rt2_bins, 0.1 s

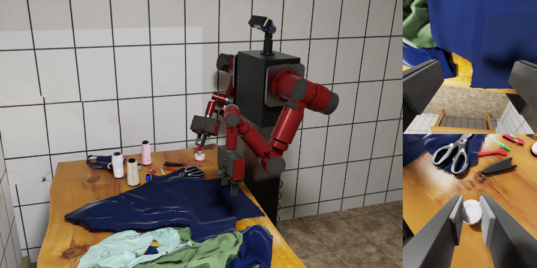R 275 -191 97, 44 37 -82, 64 -77 0, 19. L 379 438 162, 1 0 -100, 1 -100 0, 78. Camera 945 1678 875, -32 -88 -34, -94 34 0

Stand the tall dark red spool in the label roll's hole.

0 128 128 120 128 128 128 210 128 128 128 128 128 128 1
